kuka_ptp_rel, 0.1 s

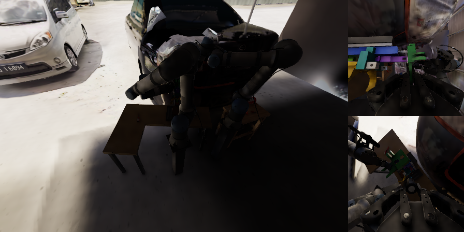R joints -43 -73 -115 -64 99 -344, 367 8 895, 9 33 -94, 53 -81 -23, 33. L joints -46 -94 -123 -142 36 -271, 377 130 854, 14 -99 -1, -1 -1 100, 9. Camera -509 482 1448, 66 -24 -71, -35 -94 0

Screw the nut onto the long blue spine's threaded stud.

R: GRIP(0.0)
L: PTP_REL {A1 0.07, A2 -0.08, A3 -0.13, A4 0.22, A5 0.07, A6 0.00}
L: GRIP(0.3)
